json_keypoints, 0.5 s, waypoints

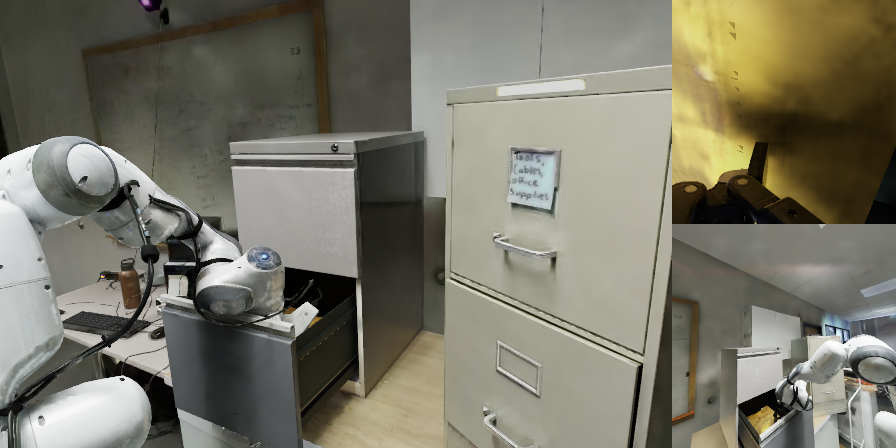R 550 164 165, 28 37 -89, -95 -5 -32, 87. Camera -174 -560 735, 81 54 -23, 55 -83 -5
{"arm": {"points": [515.8, 119.9, 271.5, 600.2, 166.5, 182.3, 499.1, 161.0, 147.8]}}

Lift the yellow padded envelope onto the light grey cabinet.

{"arm": {"points": [553.0, 122.7, 265.4, 636.3, 170.1, 175.4, 534.3, 164.0, 142.0]}}
